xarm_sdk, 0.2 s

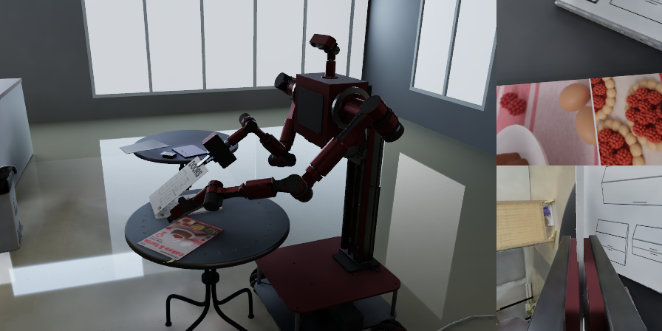R 545 -165 191, 81 -11 -58, -59 0 -81, 2. L 696 30 50, 39 -65 -66, -86 -51 -1, 84. Camera 988 1677 873, -32 -88 -34, -94 34 0
right.set_servo_cartesian([545.3, -164.6, 190.6, -125.7, -3.9, -95.2])
right.set_gripper_position(16)
left.set_servo_cartesian([695.9, 29.8, 49.5, -179.2, -49.0, -59.8])
left.set_gripper_position(775)

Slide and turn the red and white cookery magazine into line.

right.set_servo_cartesian([524.0, -164.8, 165.2, -126.1, -3.5, -94.7])
right.set_gripper_position(132)
left.set_servo_cartesian([693.4, 26.2, 26.6, -179.8, -49.1, -59.5])
left.set_gripper_position(783)
